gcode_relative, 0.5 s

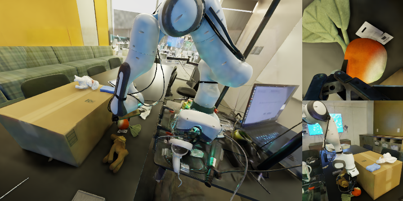R 481 86 74, 9 -5 -99, 66 75 2, 84. Camera 198 563 625, 17 -84 -52, -95 -28 15

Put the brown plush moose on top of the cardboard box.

G91 G1 X-39.5 Y111.9 Z18.5 A1.8 B2.7 C-16.9 S84.8
